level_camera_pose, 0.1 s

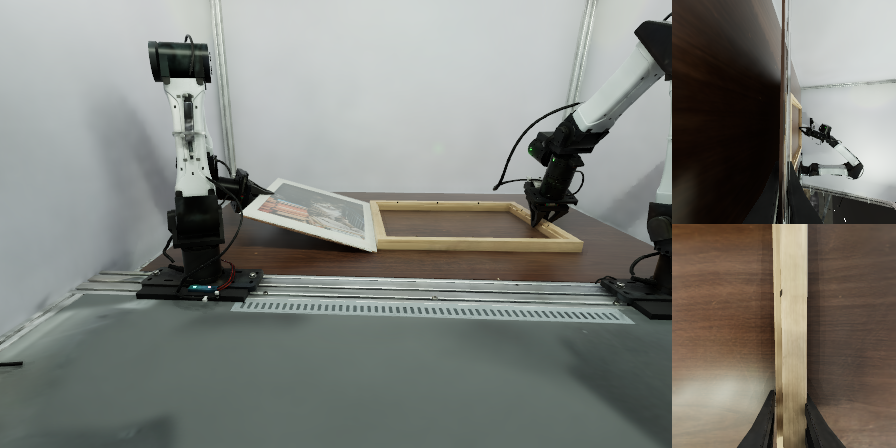R 529 285 880, 3 94 34, 100 -2 -5, 26. L -180 223 932, 86 24 45, 27 -96 -1, 8. Camera 303, 0 31 95, 100 0 0
R632571470503594534600498495026 L455556483586524545527404499008

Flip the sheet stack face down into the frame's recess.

R632571470503594534600498495012 L456556482587523544526403500000
